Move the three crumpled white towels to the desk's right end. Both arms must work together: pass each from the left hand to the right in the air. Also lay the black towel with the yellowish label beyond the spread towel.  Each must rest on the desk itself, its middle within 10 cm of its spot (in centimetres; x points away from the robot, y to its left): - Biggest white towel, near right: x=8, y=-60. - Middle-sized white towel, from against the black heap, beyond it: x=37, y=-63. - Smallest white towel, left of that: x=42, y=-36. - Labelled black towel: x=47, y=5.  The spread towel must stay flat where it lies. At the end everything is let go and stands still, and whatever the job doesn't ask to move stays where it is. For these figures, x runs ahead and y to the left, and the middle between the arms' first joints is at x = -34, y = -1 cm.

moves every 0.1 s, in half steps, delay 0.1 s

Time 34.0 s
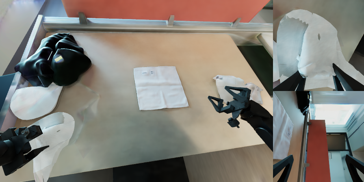C562 R598608308414496550503400497099e684607220 L439616261532589533556511418046e425534183

R437506505497478506500 L578468555505518494490
R437504507500478504500 L581470553505518494490
R435506505500476504500 L581470553505518492490
R435506505498476504500 L581472553505516492490
R435506505498478504500 L580470555507516495490
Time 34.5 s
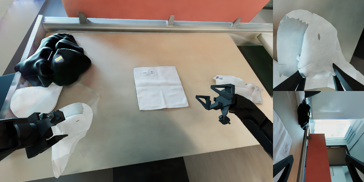C562 R583608308405495530504400498099e677612233 L454611270538588528549507413046e423538191

R435504507500478504500 L583472553507518495490
R433504507497476506500 L583474551505518494490
R433504507497476506500 L583476551505516494490
R435504507498478504500 L583476551507516493490
R433506505498478504500 L583476547505516492490
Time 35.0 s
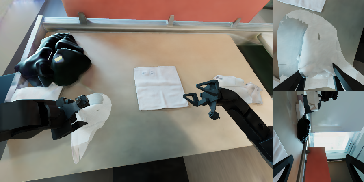C562 R568609308401494508506400498099e668616246 L471608279543587524541504409046e421544203

R433504505498476504500 L581478547505516494490
R431506505498476504500e447508561 L583478549505516494490
R431504507498476504500 L583478547505516492490e504544573
R457504505498486502500 L583478547505516492490e508546573
R479502506 L584486541501514490490
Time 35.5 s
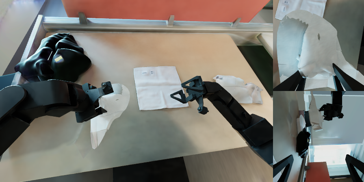C562 R554609309401492489508400499099e658618258 L487605290548585520533504406046e422551219

R494506499 L580490541501514494490
R496506500 L578486545503514494490
R496506500 L570482544503512494490
R496504500 L558482541503508494490
R496502498 L549484533502506496490
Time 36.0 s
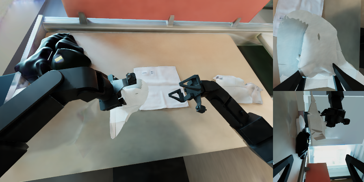C562 R554609309401493489507400500099e657618259 L503605296553583514525500403046e425558234

R496502498 L532486524504506496490
R496500498 L530484521504506496490
L526486523
L531486526502506496490
L530486519502506496490
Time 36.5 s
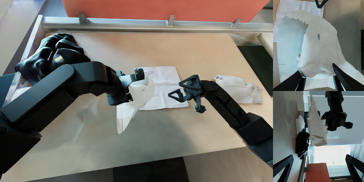C562 R553609309401492489508400500099e656618259 L508604299555583512522500402046e428560240

L524486521
L524484519504504498490
L526484519504506498490
L524486519502506498490
L521486514e510510519
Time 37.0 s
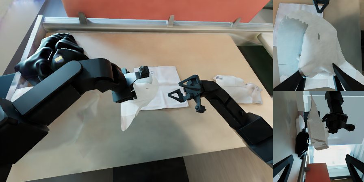C562 R553609309401492489508400500099e656618259 L512604302555583511520499402046e429561244

L515486514e507508513
L513484511504502496490
L511494505
L511494505
L511494505
L510494505
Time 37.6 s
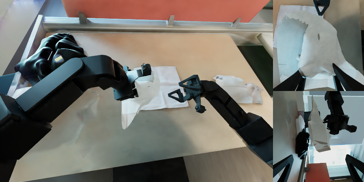C562 R553609309401492489508400500099e656618259 L513603303555582512520501402046e430561245

L506496503
L502498502
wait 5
R484496498
R466494496
R443488490
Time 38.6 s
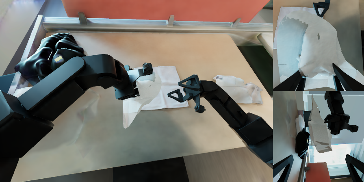C562 R551610309401492490508400501099e654619260 L513602303556582512519501402046e431562246

R433482489
R429476490
R426466492506496503500
R432466495506498503500
R442472496506498501500
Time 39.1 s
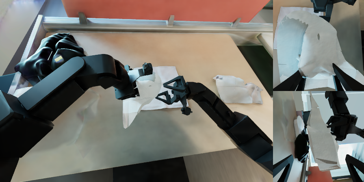C562 R534608306401491491508400503099e644623263 L513602303556582512519501402046e431562246

R456478499506498501500
R475480505506498501500
R477482504
R477486506
R475486505
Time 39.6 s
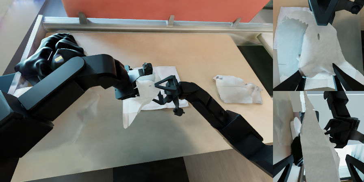C562 R526606304401490489510400502099e637624266 L513602303556582512519501402046e431562246

R479486508
R485490508
R485490508
R483490508
R481488508
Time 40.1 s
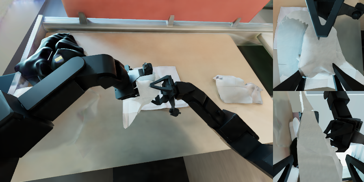C562 R522605304401490489510401503099e634624267 L513602303556582512519501402046e431562246

R487488509
R495490508504500498460
R499492510504500498460
R499492510504500498460
R499492510504502498460
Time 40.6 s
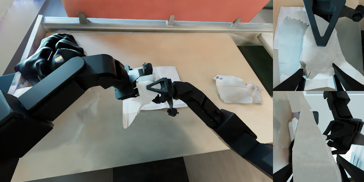C562 R521605304401490489509400503055e632624268 L513602303556582512519501402046e431562246

R499488508506500499460
R501488506506500499460
R501490506504500500460
R502496504 L502502496
R502496504 L502502496
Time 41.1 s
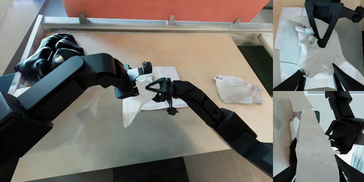C562 R521605305401492489508400502054e632624268 L513602304556582512520501402046e430562246

R502496504 L502502496
R502496504 L502502496
R502496502 L502502496
L502502496
L502502496
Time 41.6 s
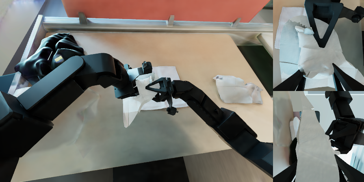C562 R521605305401492489508400501054e632623269 L513602304556582513520501402046e431561246

L502502496
L502502496
L502502496
L502502496
hold
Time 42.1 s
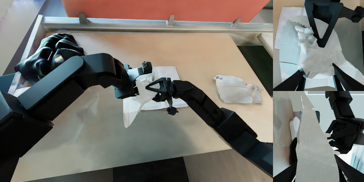C562 R521605305401492489508400501054e633623269 L513602304556582512520501402046e431561246

hold
hold
hold
hold
R500496500 L503502494500500500531
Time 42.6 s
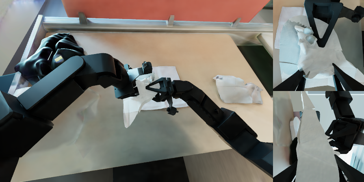C562 R521605305401492489508400501054e633623269 L513602304556582512520501402046e430561246

R498494500 L503502492498502500531
R498494498 L493488491498500500527
R499498494 L478472500500492500507
R514500500498502500490 L460452502502488502500
R532502505498506498490 L444440500504486504500
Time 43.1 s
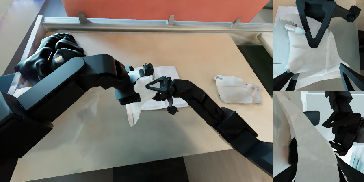C562 R521603305401491489509400500053e634622269 L513600300556582508519497402075e429560244

R556508518494512495490 L420452511505478509500
R575520528493516493490 L406466514505470509500
R577526533491518493490 L408480514503468508519
R569530530489518495490 L416484513505472507519
R565534533487520495490 L424488514505476507517
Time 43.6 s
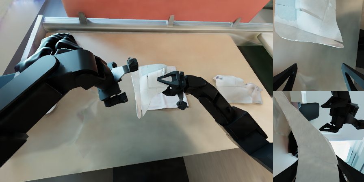C562 R534600313400493502507400498053e642620267 L498596299548586515533498406093e425554234

R562534541487522493490 L420492513505474507508
R559532545487524493490 L416496515503472508500
R557532547487524493490 L412496515503472508500
R557534547487522493490 L412500516503470508500
R559536547487522493490 L410504514501470506500
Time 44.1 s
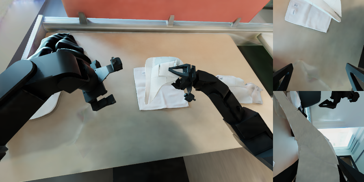C562 R546600326403497522504400502053e649619265 L485597300540589523545502411099e423552225

R561536551487524493490 L410504510501472506500
R561534553487524493490 L406504512501470508500
R560534555485522492490e527488493 L406504510501470508500
R562536557485524492490e525486495 L409504508501470508500
R564530561489524491490 L407504506501470508500
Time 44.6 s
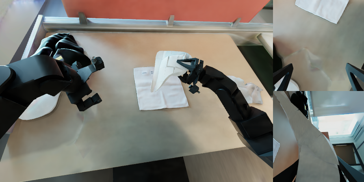C562 R558601339409502541501400508053e653617264 L471600300532591528558505419099e422550219

R562524559491524493490 L407502506501472508500
R562526559489524493490 L405504506501470508500
R564530559489524491490 L405506506501470508500
R566530560489526493490 L405508502499470508500
R566530560489526493490 L405508502499468510500
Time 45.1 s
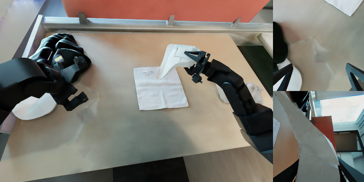C562 R570601353419508558499401511053e655615266 L457602301522592532570508429099e421549214

R566534556489524493490 L405508500501468510500
R566534558489524493490 L408508498501470508500
R570536558489526491490 L404508496499470510500e499502474
R570538558489526491490 L404508498499468510500
R570538556489524493490 L405506500503470508500
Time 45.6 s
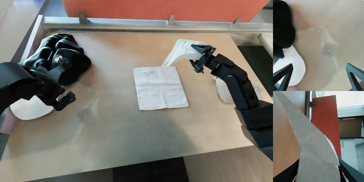C562 R582603367433513573498401516053e655612269 L443608301510594532580511442099e421549211

R570540556489526493490 L406502498503472510500
R569542554487526493490 L402508493501472508500
R563542551487524493490 L404510494501476508500
R563542551489524493490 L402512491499474508500
R559544551489524495490 L405514490499474508500
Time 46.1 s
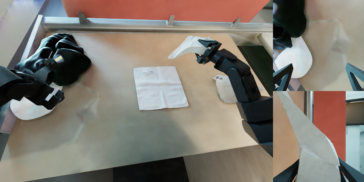C562 R597606381450520585497402521052e654609272 L429611302501594534586516452099e421549211

R557548548489524495490 L404516492501474508500
R555548548489524495490 L409518490499474508500
R557548547488524497490 L411518490499474510500
R557550547486524496490 L412518492501474510500
R557552547487524495490 L418522493501476508500
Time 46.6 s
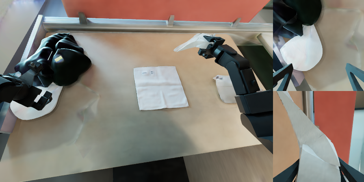C562 R610610393470525592498403526052e651606278 L414617301491594533591521465099e421550211

R557552547489522495490 L420524495499476508500
R558554545486522496490 L424526498499476508500
R560558543484524496490 L422524497501476506500
R560558541487526495490 L442512494502482504500
R558560541487526495490 L459500491500488504500
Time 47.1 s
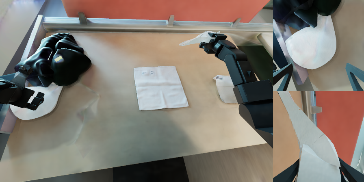C562 R624613406490529595500404529052e646599286 L403624301483594530594524477099e421552214

R553574532484526496490 L472492495502492504500
R552588526482526496490 L472492497502492502500
R536608506484516498490 L474492495502494502500
R525622489486508498490 L474492497502492502500
R517624472486506496490 L480492498502494502500
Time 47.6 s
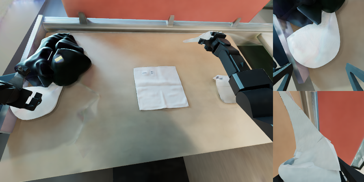C562 R633622414506530595503405530052e639592293 L401624301482594530594525478099e421552214

R512614467484504498490 L486494498
R501594470488500499490 L492496497
R499580472488500499490 L494498497
R499586470486500496490 L496498498
R501582470488500497490 L496498500
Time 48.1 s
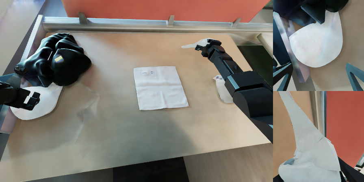C562 R634630413509531595504405531052e637593294 L400624301481594530595526480099e421552214

R501586468488500499490
R499578470488500499490
R500578468488500499490
R500578468488500499490
R501580468488500499490
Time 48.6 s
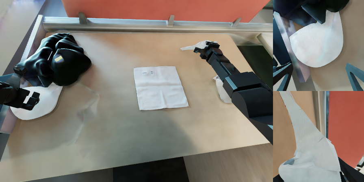C562 R634635412509532594504405531052e635593294 L400623301481593530595526480099e421552214

R500580468488500497490
R501572470488500497490
R499560474488498499490
R501558474488498499490
R503554476490498497490
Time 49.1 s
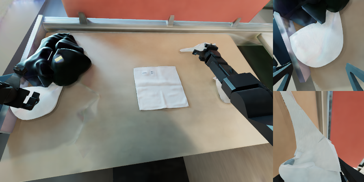C562 R634638411510533594504406532052e635594294 L400623301481593530595526480099e421552214

R505554476490500497490
R503554476490500497490
R500548478492498499490
R498534486494498499490
R498512496
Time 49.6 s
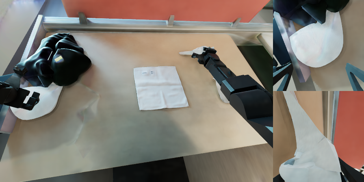C562 R635645408510537593504407536052e635595293 L400623301481593530595526480099e421552214

R498496502
R498492504
R500492504
R502494502
hold
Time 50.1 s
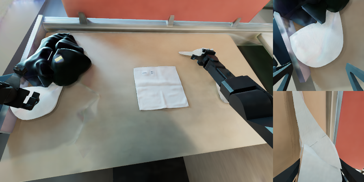C562 R635646407510537592504407537052e634596293 L400623301481593530595526480099e421552214

R502496500
R502494502
R504496500
R506502499
hold
